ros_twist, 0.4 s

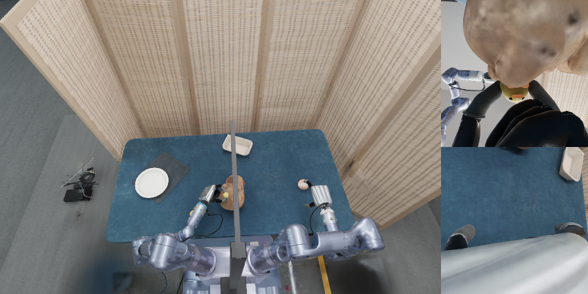R 305 -394 237, 42 49 -77, 89 -5 46, 102, tips -9 66 143, -14 158 146, -23 84 86, -35 87 69, -52 89 61. L 352 11 137, 1 -100 -5, 100 1 -5, 28, tips 26 99 113, 50 125 136, 41 86 80, 48 89 59, 62 90 47. Camera -195 16 1427, 56 1 -83, -2 -100 -3

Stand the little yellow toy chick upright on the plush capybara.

right_twist: {linear: {x: 0.000, y: 0.000, z: 0.000}, angular: {x: 0.00, y: 0.00, z: 0.00}}
right_gripper: {position: 0.102}
right_thumb: {thumb_x: 0.000, thumb_y: 0.000, thumb_z: 0.000}
right_index: {index_x: 0.000, index_y: 0.000, index_z: 0.000}
right_middle: {middle_x: 0.000, middle_y: 0.000, middle_z: 0.000}
right_ring: {ring_x: 0.000, ring_y: 0.000, ring_z: 0.000}
right_little: {little_x: 0.000, little_y: 0.000, little_z: 0.000}
left_twist: {linear: {x: 0.001, y: 0.001, z: -0.013}, angular: {x: 0.00, y: 0.00, z: 0.00}}
left_gripper: {position: 0.000}
left_thumb: {thumb_x: 0.000, thumb_y: 0.000, thumb_z: 0.000}
left_index: {index_x: 0.000, index_y: 0.000, index_z: 0.000}
left_middle: {middle_x: 0.000, middle_y: 0.000, middle_z: 0.000}
left_ring: {ring_x: 0.000, ring_y: 0.000, ring_z: 0.000}
left_little: {little_x: 0.000, little_y: 0.000, little_z: 0.000}
